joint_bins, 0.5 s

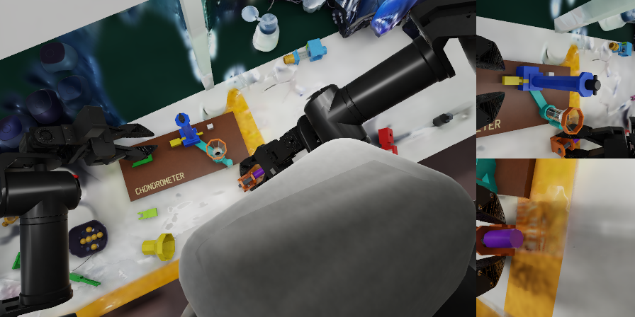R joints 92 -143 -46 -118 132 -22 -6, 239 -29 13, -11 49 -86, -97 -24 -1, 40. L joints -10 36 -11 -102 -10 20 -85, 406 169 114, 0 -70 -71, -100 -1 1, 27. Camera 145 34 873, 19 -7 -98, -34 -94 0

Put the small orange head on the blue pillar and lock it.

88 139 119 94 98 106 119 0 128 128 128 128 128 128 128 78
